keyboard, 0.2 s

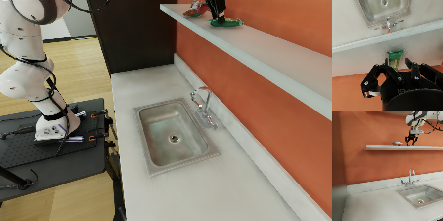R 193 135 634, 46 89 4, -9 0 100, 66. Camera 778, -1 69 72, 100 1 0

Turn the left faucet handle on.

> a1 r2
